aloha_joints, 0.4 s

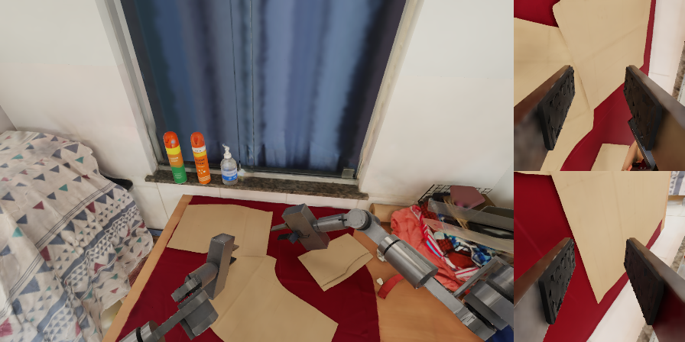R joints 147 -78 -142 -46 85 51 -143, 645 -75 81, 35 68 -64, 30 57 77, 36. L joints -92 -97 144 -97 32 62 -129, 557 84 84, 73 -25 -64, 60 -21 77, 36. Torso joints 400. Base. Camera 55 -2 829, 79 0 -61, 0 -100 -1
[-1.603, -1.696, 2.516, -1.689, 0.567, 1.086, -2.247, 0.39, 2.572, -1.360, -2.472, -0.809, 1.483, 0.893, -2.499, 0.39, 0.400, 0.000, 0.000, 0.000]

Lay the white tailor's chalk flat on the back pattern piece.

[-1.619, -1.698, 2.540, -1.791, 0.542, 1.197, -2.207, 1.00, 2.603, -1.316, -2.459, -0.920, 1.440, 0.944, -2.394, 0.37, 0.400, 0.000, 0.000, -0.001]
